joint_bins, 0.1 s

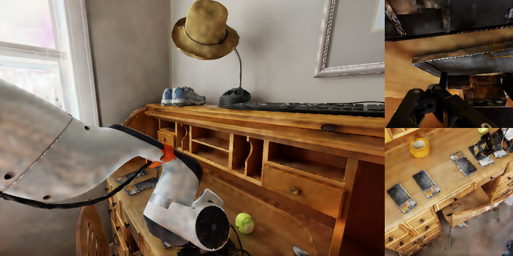R joints -70 65 38 -86 25 134 -117, 627 -319 195, 53 58 -62, -74 67 0, 69. Camera 232 -642 638, 78 60 -19, 61 -79 0

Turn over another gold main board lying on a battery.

128 128 128 128 128 128 128 86
